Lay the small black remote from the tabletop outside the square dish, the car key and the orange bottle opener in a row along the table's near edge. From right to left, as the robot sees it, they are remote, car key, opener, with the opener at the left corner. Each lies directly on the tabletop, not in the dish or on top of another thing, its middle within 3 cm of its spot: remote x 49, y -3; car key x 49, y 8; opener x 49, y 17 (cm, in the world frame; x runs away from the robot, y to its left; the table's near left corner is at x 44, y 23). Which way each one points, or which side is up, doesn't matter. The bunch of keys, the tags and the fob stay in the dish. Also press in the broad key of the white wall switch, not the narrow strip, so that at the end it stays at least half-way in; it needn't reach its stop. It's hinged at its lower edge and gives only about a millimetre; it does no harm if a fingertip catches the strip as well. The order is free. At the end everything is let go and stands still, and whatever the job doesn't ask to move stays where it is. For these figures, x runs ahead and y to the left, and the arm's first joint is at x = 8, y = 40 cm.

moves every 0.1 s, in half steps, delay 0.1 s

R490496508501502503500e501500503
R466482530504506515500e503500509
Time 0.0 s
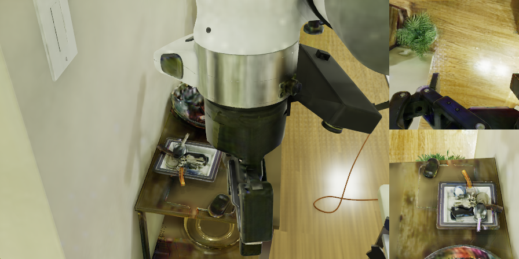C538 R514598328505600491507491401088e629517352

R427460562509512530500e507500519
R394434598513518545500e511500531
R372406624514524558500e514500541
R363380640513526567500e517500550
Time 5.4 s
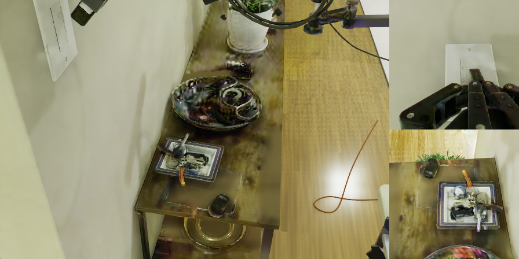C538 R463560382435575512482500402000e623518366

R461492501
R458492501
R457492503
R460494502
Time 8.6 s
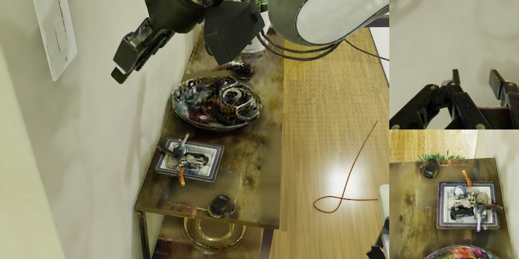C538 R476585389446582518457492410042e627518368

R497570551501522496500
R497574555501522496500
R498578557500524493500
R503586564498526492500
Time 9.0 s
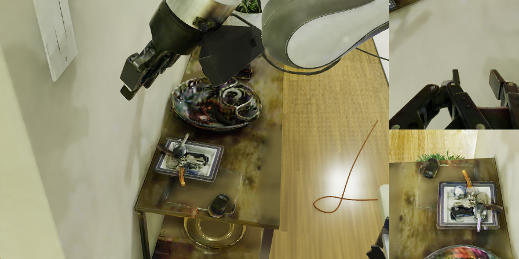C538 R478595393450584521448491415042e624518366

R498570557499522494500
R498572557499522494500
R500576558497524493500
R502586562496526492500
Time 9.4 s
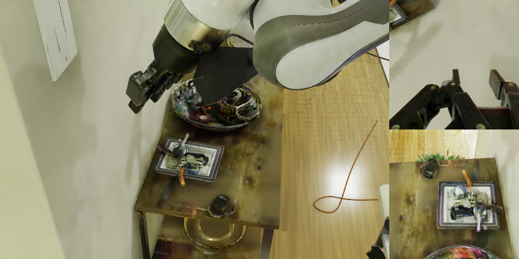C538 R480606399455586525440491420042e619518364

R499572555496522495500
R499578555494522494500
R501582556494524494500
R503590560493528493500
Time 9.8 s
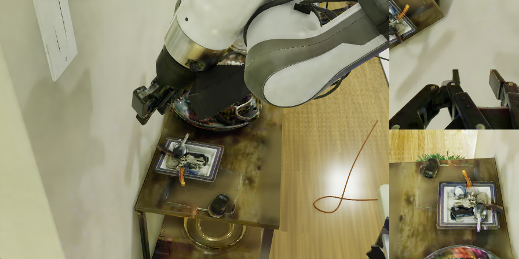C538 R482616404460587527433492426042e614519362

R499576555496524495500
R498580557496524495500
R500584558494526494500
R504592563494528494500
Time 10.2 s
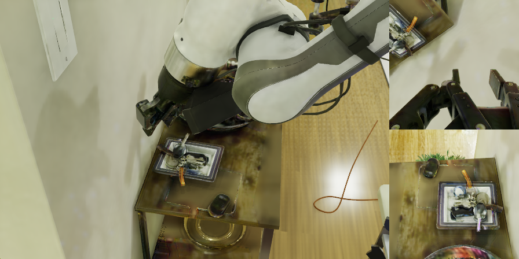C538 R484626409465589528426492433042e607521360

R500576558496522495500
R498580557496522495500
R498586557494524494500
R499592562494526494500
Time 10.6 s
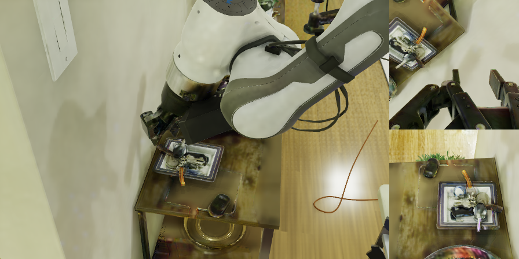C538 R486637414470591529419492442042e599524357

R495578557496520495500
R493582560497520493500
R494588559496522492500
R497596563493524493500
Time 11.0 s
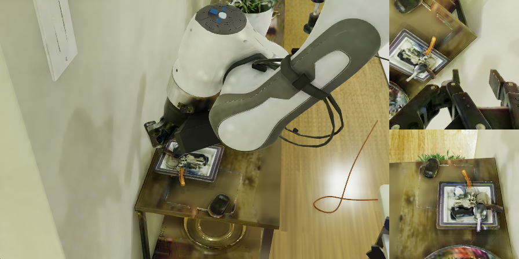C538 R488647420476592530413493451042e592527357

R495584557494520494500
R497588558494520494500
R499592559494520494500
R500602560493524493500
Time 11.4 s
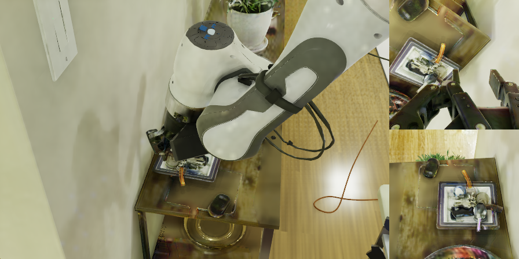C538 R490657425482594529409495460042e584532357

R498588554494520494500
R499592555494522494500
R499592552492522494500
R501590549492522494500
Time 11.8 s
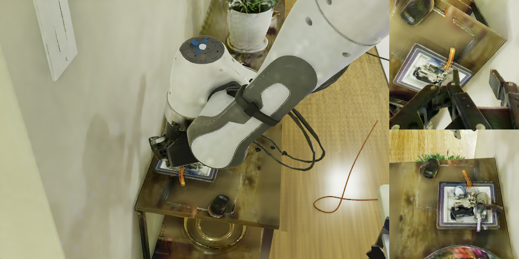C538 R491667431487595529406497467042e577538359

R503586545492522494500
R502576540492520494500
R501568532491518496500
R499560526492516497500
